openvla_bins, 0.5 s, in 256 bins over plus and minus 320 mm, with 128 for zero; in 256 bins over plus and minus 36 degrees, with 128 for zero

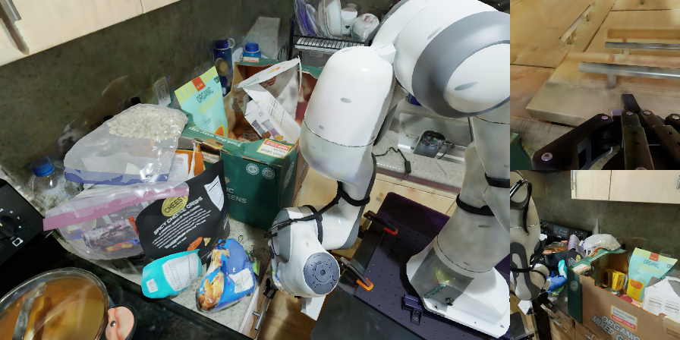R 46 304 799, -21 36 91, -48 78 -41, 0. Camera 727, 0 -73 -68

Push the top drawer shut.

120 128 132 146 106 153 0
